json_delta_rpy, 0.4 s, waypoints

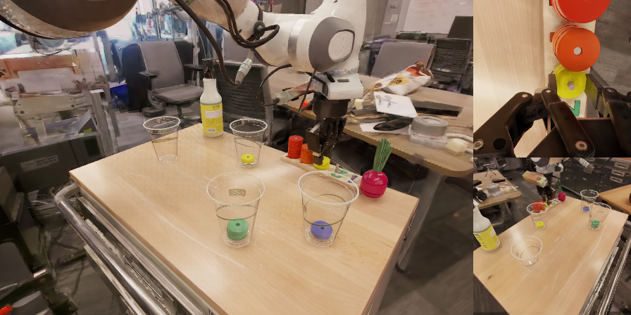R 782 -85 38, 1 0 -100, 100 -8 0, 36. Camera 216 -332 355, 64 61 -47, 68 -73 -2

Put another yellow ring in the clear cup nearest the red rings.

{"arm": {"position": {"x": -6.7, "y": 4.9, "z": 69.3}, "rotation": {"roll": 0.0, "pitch": 0.2, "yaw": 0.0}, "grip": 0.32}}
